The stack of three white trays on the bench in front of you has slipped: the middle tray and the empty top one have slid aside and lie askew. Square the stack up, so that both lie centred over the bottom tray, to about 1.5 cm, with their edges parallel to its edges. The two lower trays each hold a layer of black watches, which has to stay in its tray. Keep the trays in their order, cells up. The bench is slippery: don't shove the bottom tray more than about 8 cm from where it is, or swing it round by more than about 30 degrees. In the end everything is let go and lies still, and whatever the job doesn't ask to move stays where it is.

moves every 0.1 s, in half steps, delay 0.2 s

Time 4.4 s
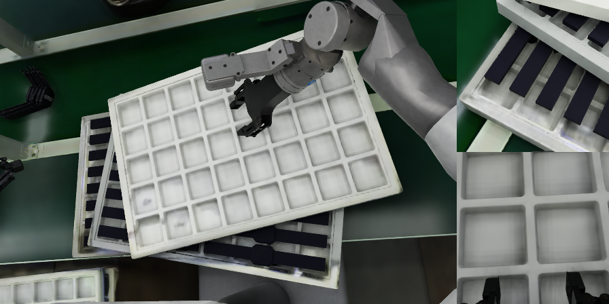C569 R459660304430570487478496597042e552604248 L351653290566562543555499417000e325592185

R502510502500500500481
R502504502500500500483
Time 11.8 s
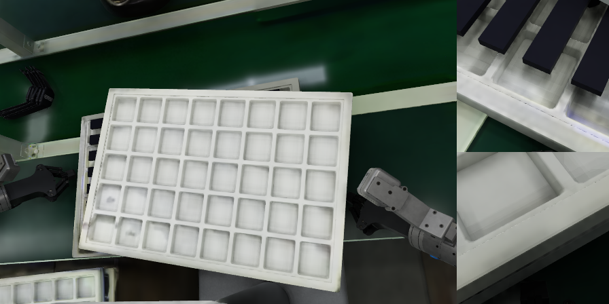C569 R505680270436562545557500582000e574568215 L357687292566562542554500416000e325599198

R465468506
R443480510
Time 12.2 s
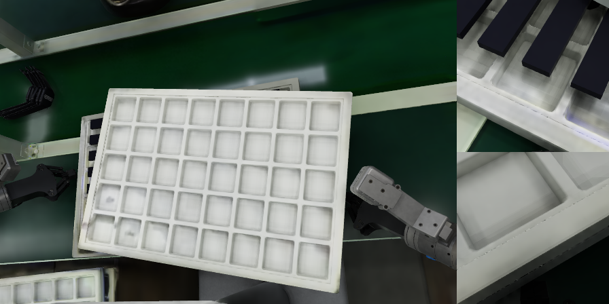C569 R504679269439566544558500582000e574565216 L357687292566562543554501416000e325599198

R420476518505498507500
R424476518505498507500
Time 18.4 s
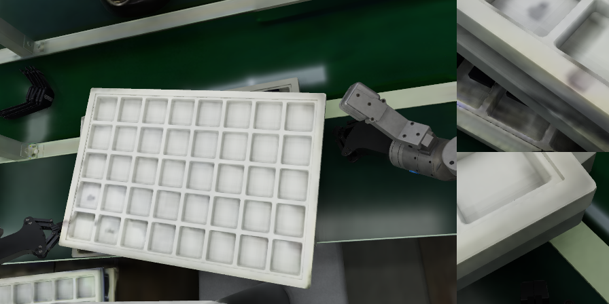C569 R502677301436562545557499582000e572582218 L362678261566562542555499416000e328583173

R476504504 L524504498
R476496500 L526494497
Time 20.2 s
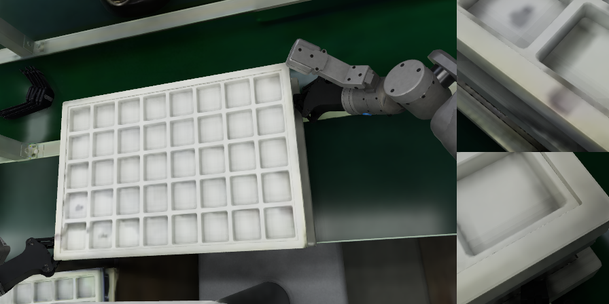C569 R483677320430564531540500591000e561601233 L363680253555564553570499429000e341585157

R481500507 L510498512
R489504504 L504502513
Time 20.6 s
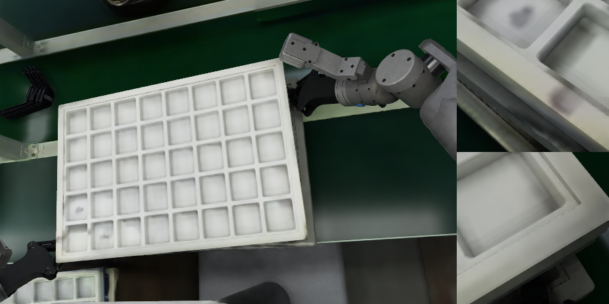C569 R481678322429564529538500592000e559603236 L363681253554563555572499430000e345588155

R522502500 L476502502e503514504
R533494500 L467494500e506510499
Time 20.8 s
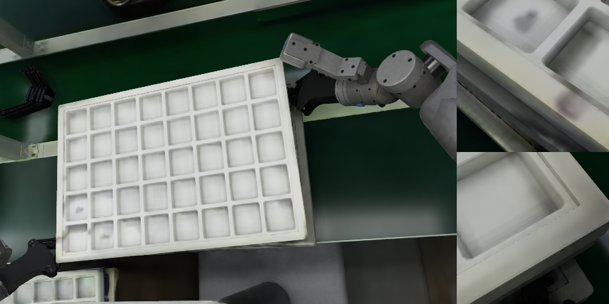C569 R481679323428563529538500593000e558603237 L363681254555562556571500430000e345589155

R535488502 L468486502
R523488502 L476488500
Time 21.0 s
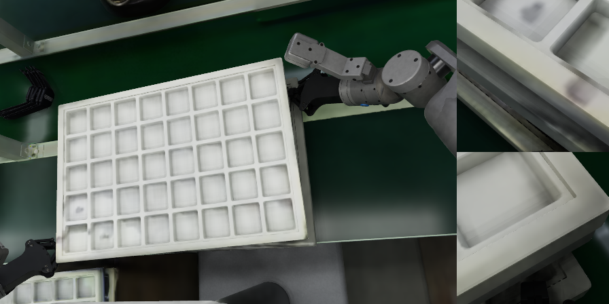C569 R483678323427562529537500593000e559603236 L361681253556562555571499429000e345590156

R516474501e508492488 L483472497
R514454502e514484485 L485454497
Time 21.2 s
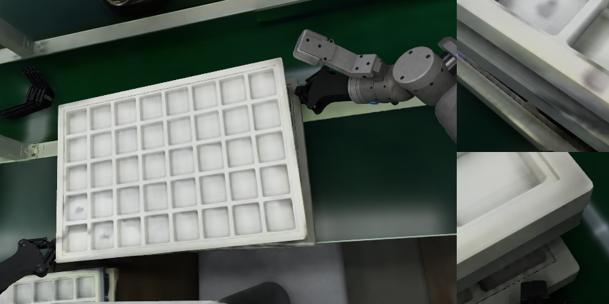C569 R486677323427562529537500593000e560602236 L358679254555562556571500430000e345590156

R510468500 L491466497
R504490499 L498490498e511504494
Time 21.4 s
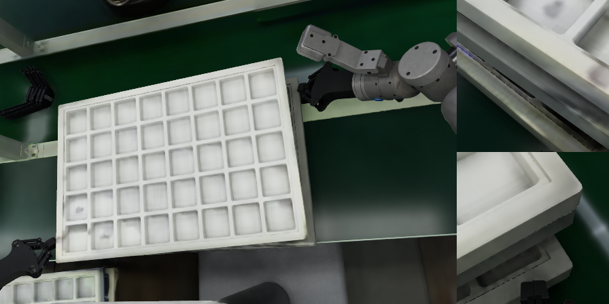C569 R488674323427562529537500593000e561601235 L356676254555562556571500430000e345589155

Le509510496
L501496504
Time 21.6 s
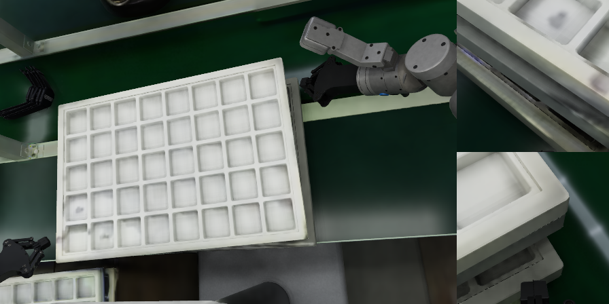C569 R489671324427562530538500593000e562599234 L355674253555562556571500430000e345587154

hold
hold
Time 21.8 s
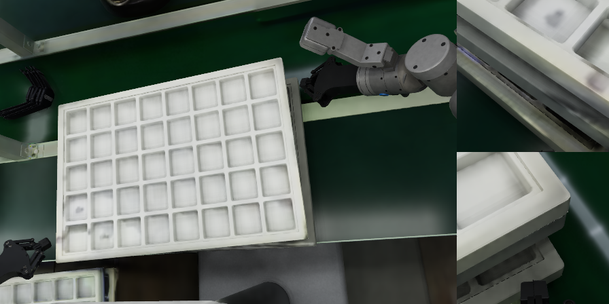C569 R489671324427562530537500593000e562599234 L355674253555562556571500430000e346588154

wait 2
R491522494500498500500 L512518498
R482542491 L522538496498496500500
R478544490 L526538497
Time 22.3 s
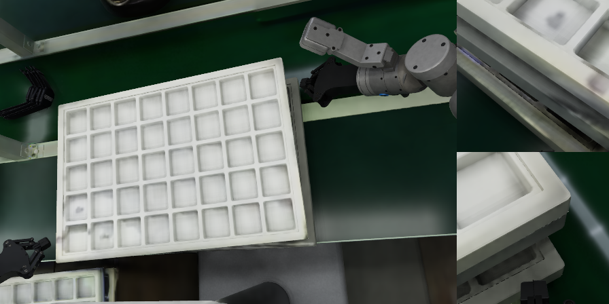C569 R489671323427562530537500593000e562599234 L355673253555562556571500430000e346588154

R479532496 L524530500
R477516498 L523516502
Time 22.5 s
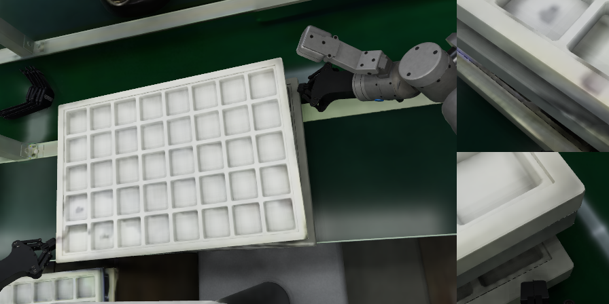C569 R487675323427562529537500593000e561601234 L357677253555562556572500430000e347590154

R473506497 L525508502e513514496
R475498496 L525498502e515510493
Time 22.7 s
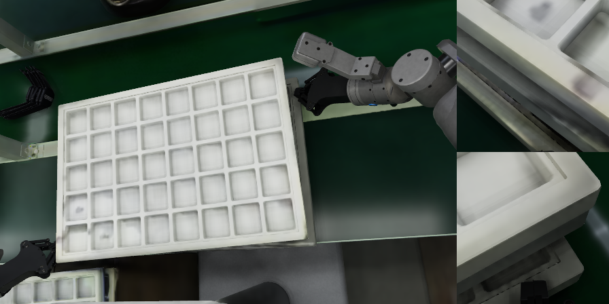C569 R485678322427562529537500593000e559603235 L360680253554562556572499431000e348591154

R475494496 L525492504
R483486497 L516486501
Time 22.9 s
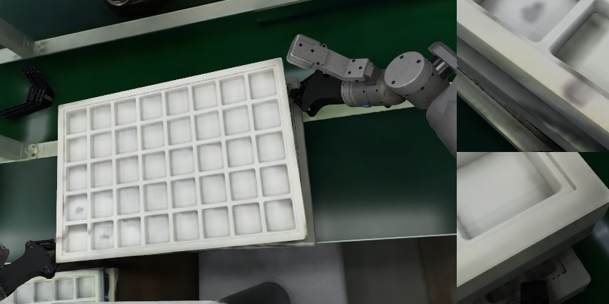C569 R482679322427562529537500593000e559604235 L362681253554563556573499431000e349592153

R483476497 L514480502
R488474492 L510478508504506497500
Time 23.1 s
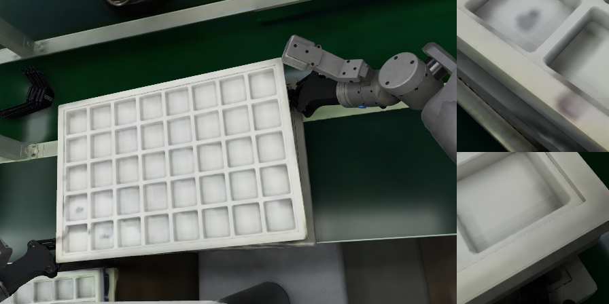C569 R481679322428563529537500593000e559604235 L363680253553563556573499432000e350592153

R490474492503500506500 L505478515506508497500
R492478489503502506500 L504482522504508497500
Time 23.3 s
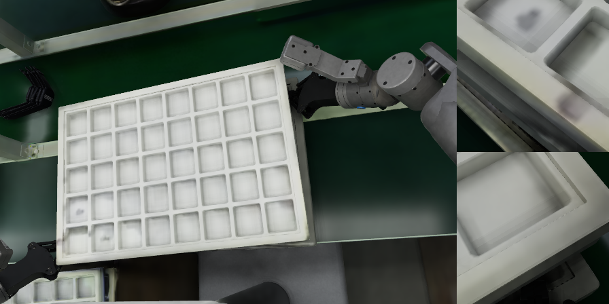C569 R481678321429564529538500593000e559603235 L364680252553564555573498432000e350591152

R494480487503504506500 L501486526504508499500e488516514
R490488492501502506500 L502494522506506499500e496518511
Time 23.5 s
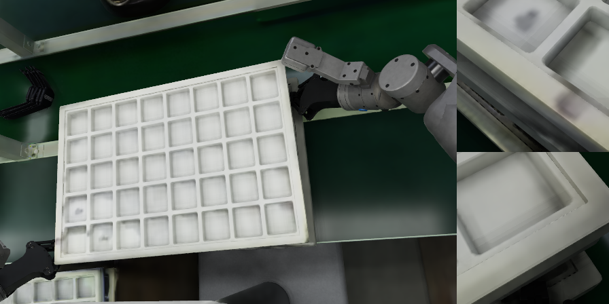C569 R482678320429564529539500592000e560603234 L364679252555564555572498430000e349591153

R485498497 L505504515506502499500
R488502502503498506500 L504506509
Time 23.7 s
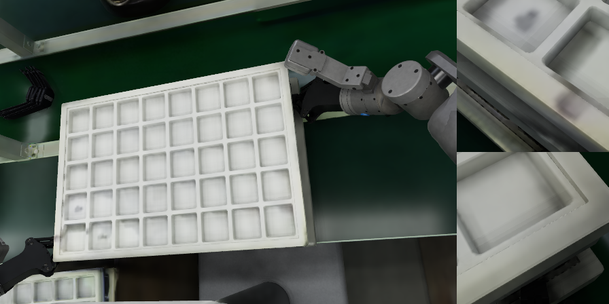C569 R483678319430564531541500591000e561602232 L363679254556564553570498429000e348592154

R492504503503498506500 L499504508
R507502503 L487500508
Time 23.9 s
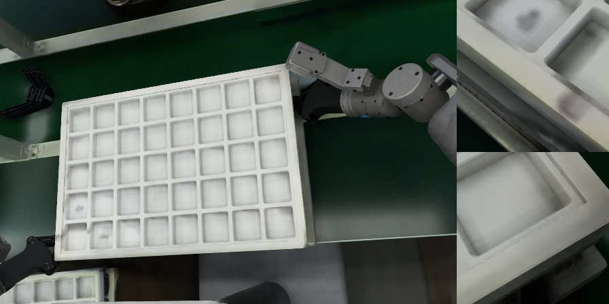C569 R483679318430564531541501591000e561602232 L363680254556564553570499429000e348594155

R523500502 L476500504
R533492502 L466494502
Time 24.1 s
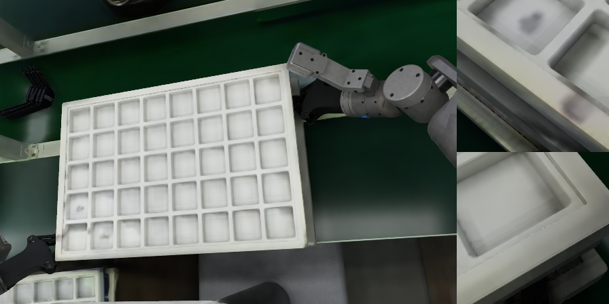C569 R483679319428562531540501591000e561603232 L363680255556562554570499428000e348594155

R535486504 L465490500
R523488504 L476492500
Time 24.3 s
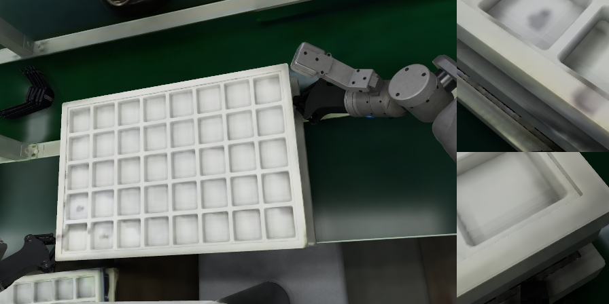C569 R485679319427561531540501592000e561602232 L360680256557562554569499428000e347595156

R517474503 L481476497
R516454501 L483458495
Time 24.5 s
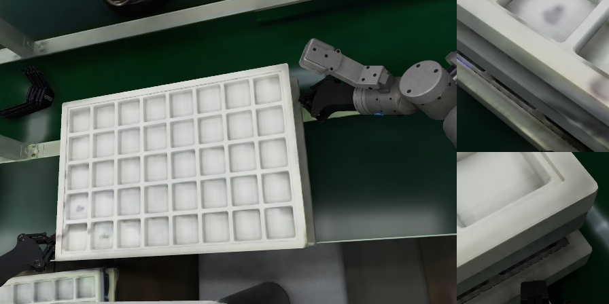C569 R488677319427561531540501592000e562601231 L357679256557562555570500428000e346594156

R513466502 L487470496
R504486501 L495490497
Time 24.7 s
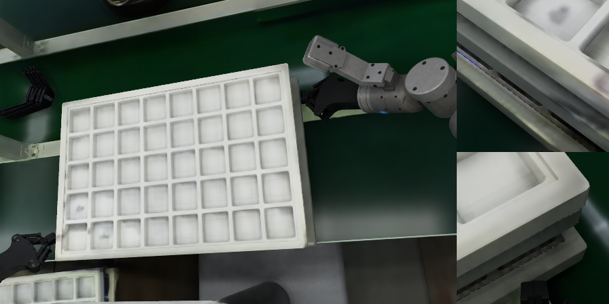C569 R489675319427561531540501592000e563599231 L356676256557561555570500428000e346593156

hold
hold
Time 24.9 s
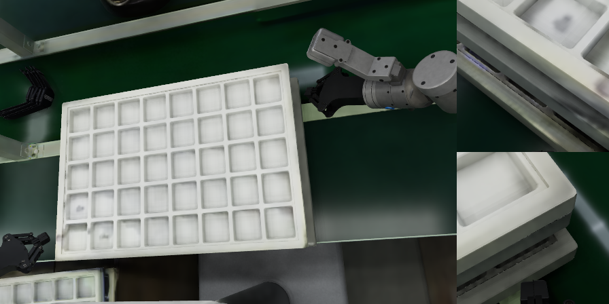C569 R491672319428561531540501592000e564597230 L354673256556562555570500428000e346592155

hold
hold
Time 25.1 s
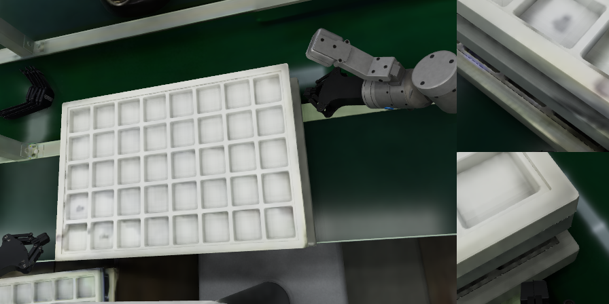C569 R490672319427561531540501592000e565597230 L354673256557562555570500428000e346591155

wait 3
R509476496500500500540 L493476493500502500540
R519452493500500500540 L485452486500502500540
R525428494502500498540 L479430485500500502540
R523418490502500498540 L481420483500498500540
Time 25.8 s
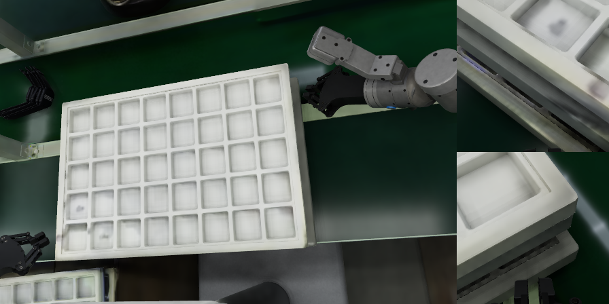C569 R492668318427561531540501592017e566595229 L354670255557562554569499427019e346590154

R517418493502498500532 L483422485500500502531
R515428493500498500519 L485430486498500502518
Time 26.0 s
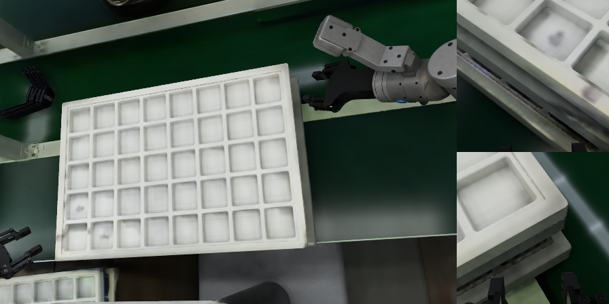C569 R494661317428562532541501591046e568590227 L352662253558561554569499427048e347586152

R511442496502500500506 L488444492500500502505e520496484
R512454498 L489456494e518504489
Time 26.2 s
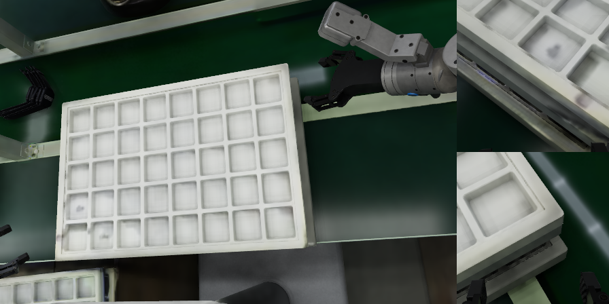C569 R496653316428562531540501592068e570585225 L351654252558562554569499427069e349583150

R506476499 L492476499
R502492502 L496492501
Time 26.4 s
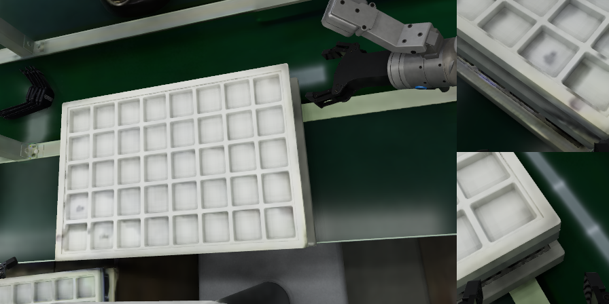C569 R497648316428561531540500592071e572581224 L350649250558562553569499427072e350582149

hold
hold
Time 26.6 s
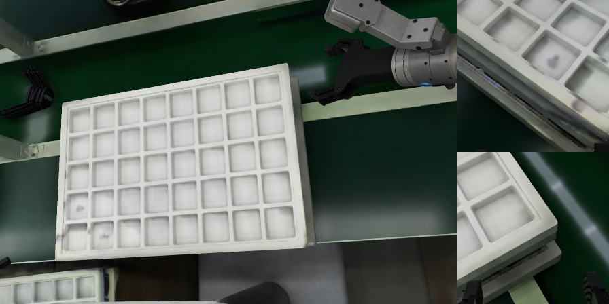C569 R498646316428561532540500592071e572580223 L349647251557562554569500427072e351583148

hold
hold
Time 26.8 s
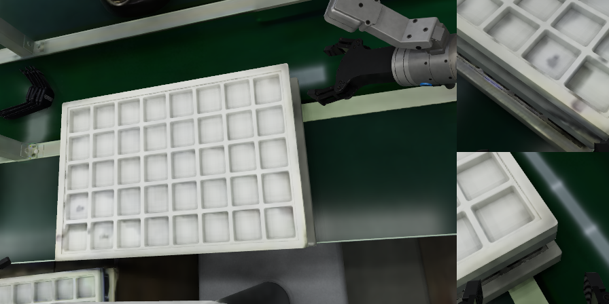C569 R498646316428561532540500592071e572580223 L349647251557562554569500427072e351583148

hold
hold
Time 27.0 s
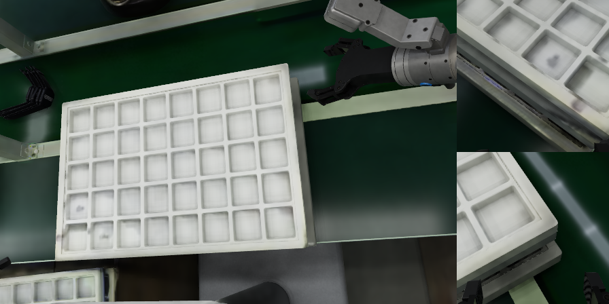C569 R498646316428561532540500592071e572580223 L349647251557562554569500427072e351583148

hold
hold
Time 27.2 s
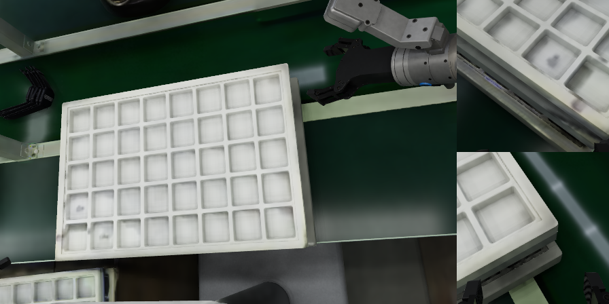C569 R497646316428561532540500592071e572580223 L349647251557562554569500428072e351583148

hold
hold
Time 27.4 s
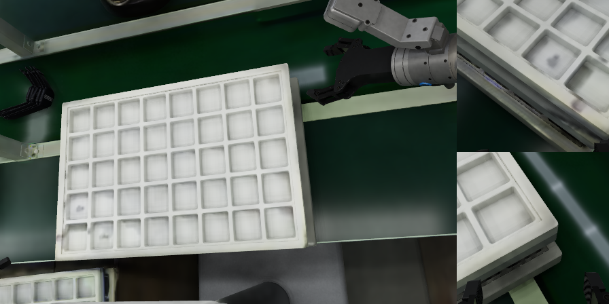C569 R497646316428561532540500592071e572580223 L349647250557562554569500428072e351583148

hold
hold
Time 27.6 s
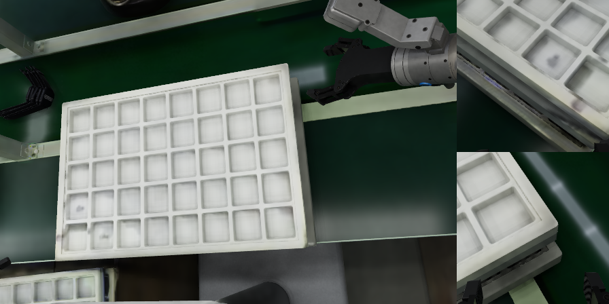C569 R497646316428561532540500592071e572580223 L349647250557562554569500428072e351583148

hold
hold
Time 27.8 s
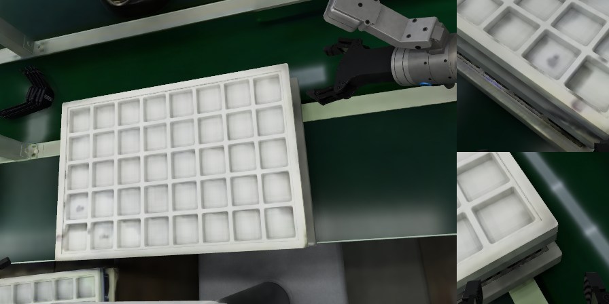C569 R497646316428561532540500592071e572580223 L349647250557562554569500428072e351583148

done
